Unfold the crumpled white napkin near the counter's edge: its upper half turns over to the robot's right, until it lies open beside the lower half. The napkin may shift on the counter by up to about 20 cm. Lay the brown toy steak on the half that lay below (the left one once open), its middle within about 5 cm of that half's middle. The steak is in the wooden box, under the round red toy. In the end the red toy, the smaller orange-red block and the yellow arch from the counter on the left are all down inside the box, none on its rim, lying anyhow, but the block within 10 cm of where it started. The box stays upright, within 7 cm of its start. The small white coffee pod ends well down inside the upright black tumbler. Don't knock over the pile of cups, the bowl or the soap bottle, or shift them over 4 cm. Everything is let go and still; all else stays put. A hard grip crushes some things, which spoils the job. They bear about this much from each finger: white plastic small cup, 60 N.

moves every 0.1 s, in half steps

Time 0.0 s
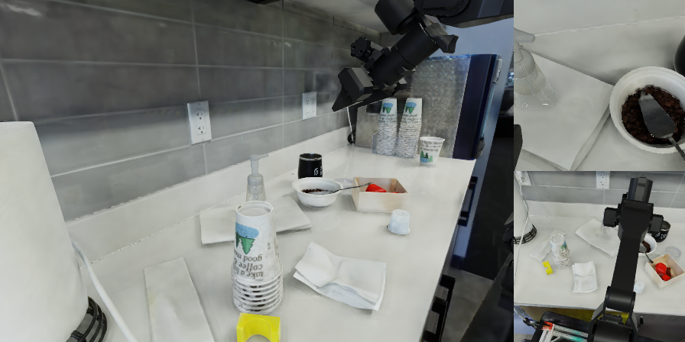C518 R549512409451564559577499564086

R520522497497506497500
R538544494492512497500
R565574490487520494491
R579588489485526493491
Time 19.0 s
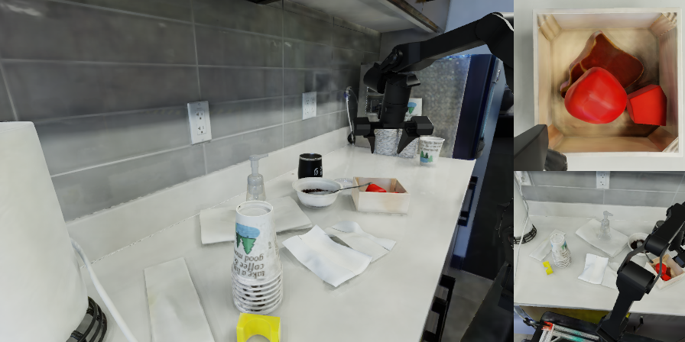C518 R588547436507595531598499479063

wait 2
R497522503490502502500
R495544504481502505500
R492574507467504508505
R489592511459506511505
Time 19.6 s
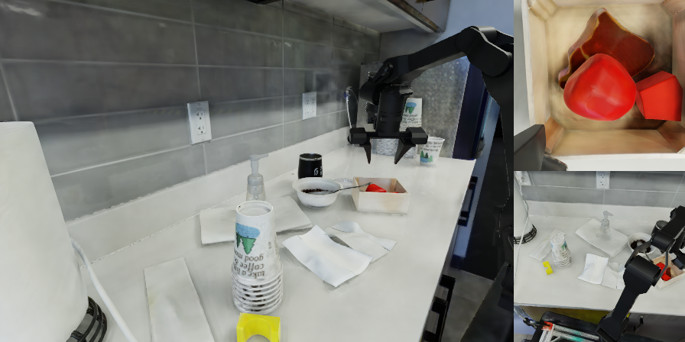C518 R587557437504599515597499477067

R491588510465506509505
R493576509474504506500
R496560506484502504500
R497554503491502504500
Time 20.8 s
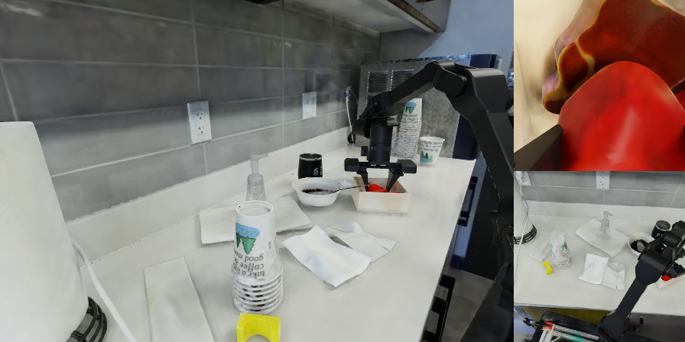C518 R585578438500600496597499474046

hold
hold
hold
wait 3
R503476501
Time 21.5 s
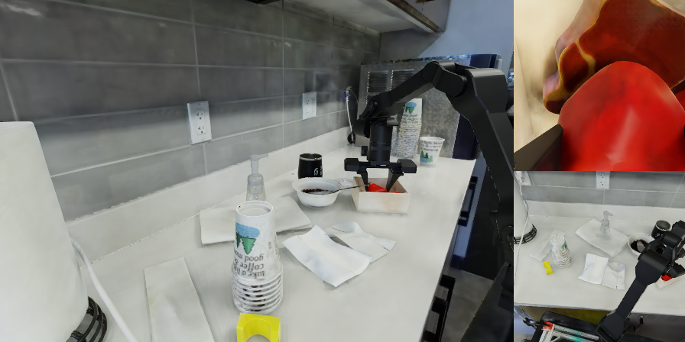C518 R585578439500600497597499474046

R500452500
R503428503
R504418500
R528430500
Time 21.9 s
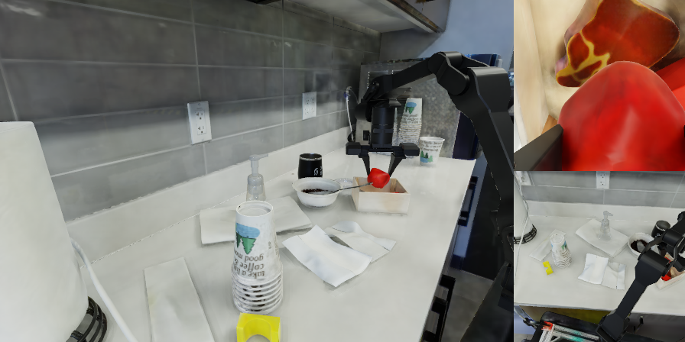C518 R587564439500600496596499474046

R551450500502498499490
R585476500502496499490
R606490498
R617500498500494500490
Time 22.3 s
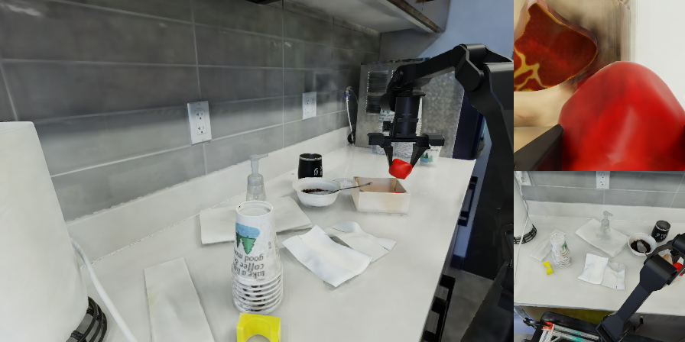C518 R604560439500600497597500476046

R614502497
R589526498500496500490
R566550498502496499490
R532572499
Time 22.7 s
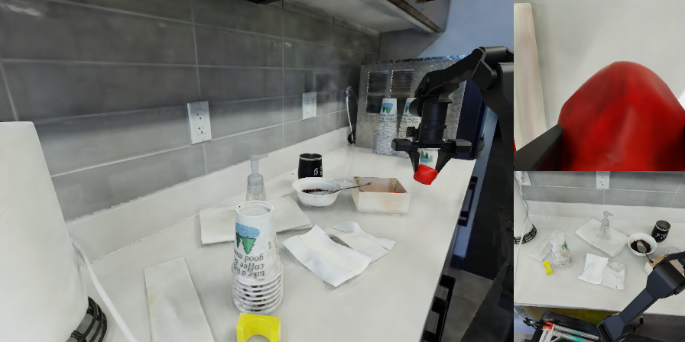C518 R621566438499600497598500479046

R511580500
R500570500
R500550500
R501536502
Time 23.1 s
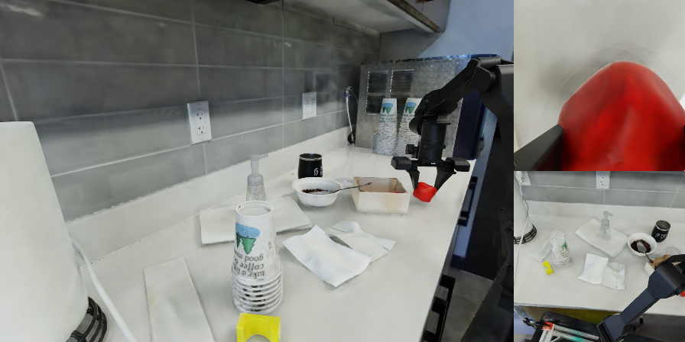C518 R621579438499600498598500480046

R499530503
R500518500500500500524
R500506500500500500524
R500500500500502500515
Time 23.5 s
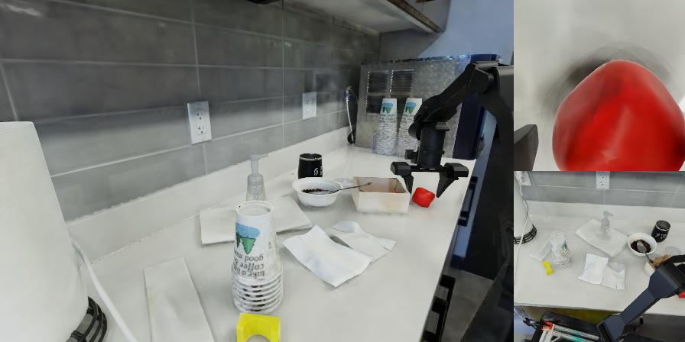C518 R621582438499600497598500479070

hold
hold
hold
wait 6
R500472500
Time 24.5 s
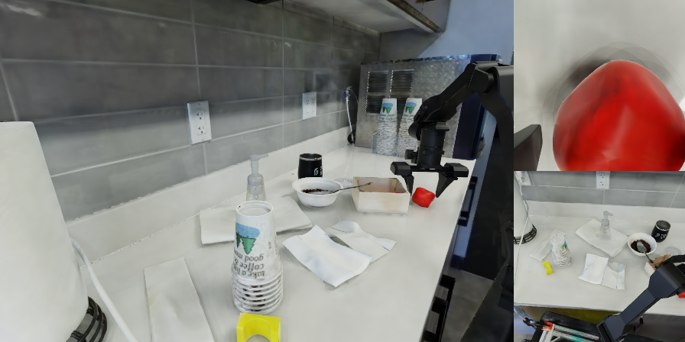C518 R621581438499600498598500479069

R500444500
R494416500500510500500
R487408499500520500500
R463442493500558500493
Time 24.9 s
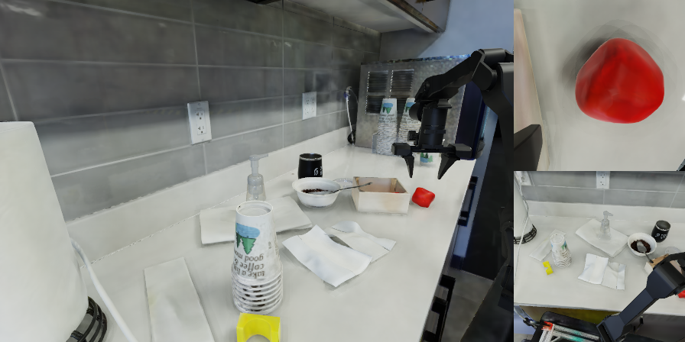C518 R619566438499600498595500468065

R442478488500592500493
R432502485498616501493
R430506486498622501494
R433506487500612500492
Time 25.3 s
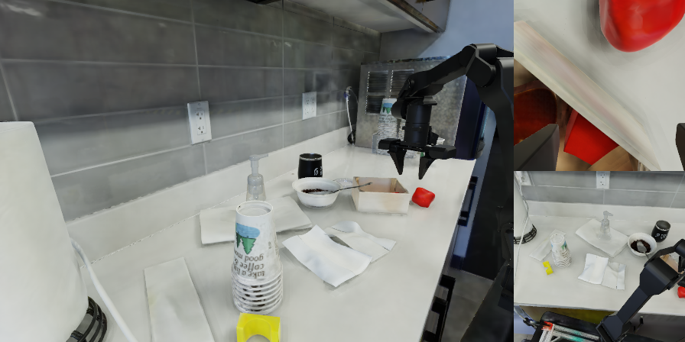C518 R606565435500600497544497410052

R439506487500602500500
R458502490500572500500
R472502494500546500500
R489502498500520500500
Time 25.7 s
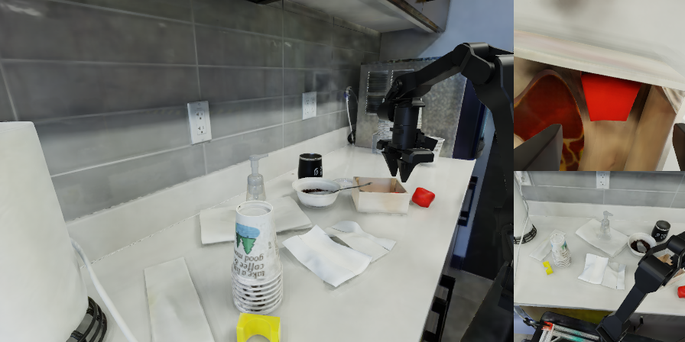C518 R598566433500600497501497400050

R496500500500506500500
hold
hold
R498522501491502499500
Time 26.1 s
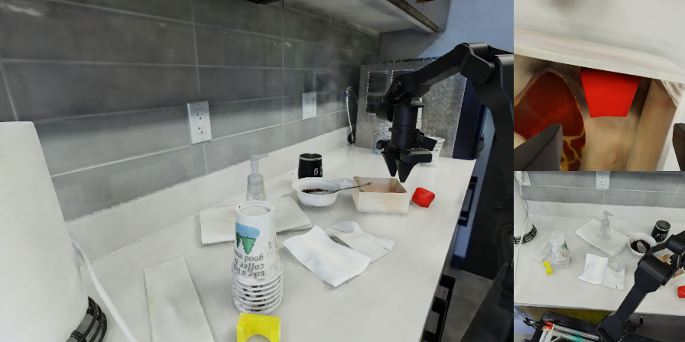C518 R597566433500600496499496400050

R496546501480502499500
R498556501481502501500
R498550501487502501500
R499542498
